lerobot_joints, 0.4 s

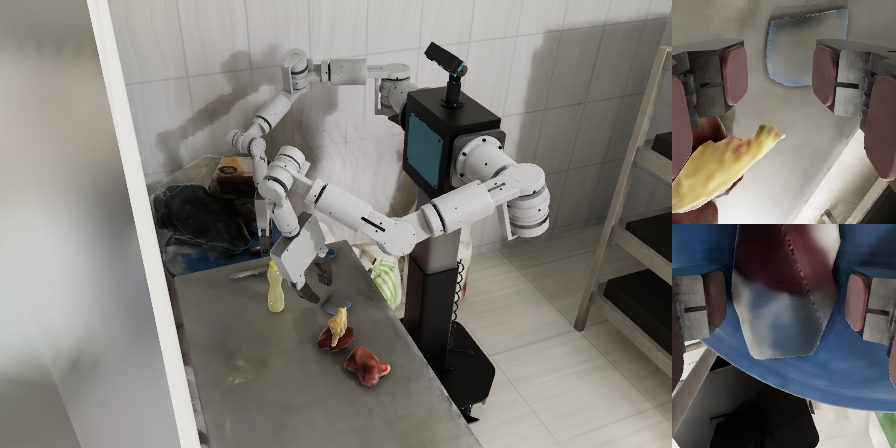R joints -1 71 -25 -57 104 69 54, 538 -335 -143, -1 -1 -100, -35 -94 2, 89. L joints -162 -94 125 -53 -60 124 11, 509 226 102, -31 -19 -93, -78 -50 36, 53. Camera 909 1477 1232, -28 -78 -56, -94 34 0
{"right_j1.pos": -1.1, "right_j2.pos": 70.9, "right_j3.pos": -25.2, "right_j4.pos": -56.6, "right_j5.pos": 104.2, "right_j6.pos": 69.2, "right_j7.pos": 53.7, "right_grip.pos": 88, "left_j1.pos": -161.9, "left_j2.pos": -94.0, "left_j3.pos": 124.6, "left_j4.pos": -53.0, "left_j5.pos": -59.5, "left_j6.pos": 123.5, "left_j7.pos": 10.5, "left_grip.pos": 52}

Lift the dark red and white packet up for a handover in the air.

{"right_j1.pos": -1.4, "right_j2.pos": 71.4, "right_j3.pos": -25.1, "right_j4.pos": -55.9, "right_j5.pos": 104.0, "right_j6.pos": 69.5, "right_j7.pos": 53.3, "right_grip.pos": 88, "left_j1.pos": -161.7, "left_j2.pos": -94.1, "left_j3.pos": 124.7, "left_j4.pos": -53.0, "left_j5.pos": -59.6, "left_j6.pos": 123.4, "left_j7.pos": 10.9, "left_grip.pos": 52}
